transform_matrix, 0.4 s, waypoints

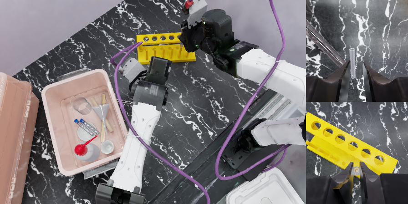R 412 -360 150, 87 -12 -48, -14 -99 1, 10. L 341 -164 71, 44 -18 -88, 6 -97 23, 23. Camera 152 6 776, 23 -20 -95, -66 -76 1
right matrix: 0.480 -0.135 0.867 0.412 -0.054 -0.991 -0.125 -0.360 0.876 0.013 -0.483 0.150; gripper: 0.010
left matrix: 0.896 0.061 0.440 0.341 0.154 -0.972 -0.179 -0.164 0.417 0.228 -0.880 0.071; gripper: 0.023

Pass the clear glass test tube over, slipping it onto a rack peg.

right matrix: 0.504 -0.135 0.853 0.412 -0.063 -0.991 -0.120 -0.360 0.861 0.007 -0.508 0.138; gripper: 0.000
left matrix: 0.896 0.064 0.440 0.342 0.158 -0.971 -0.180 -0.165 0.416 0.231 -0.880 0.068; gripper: 0.022
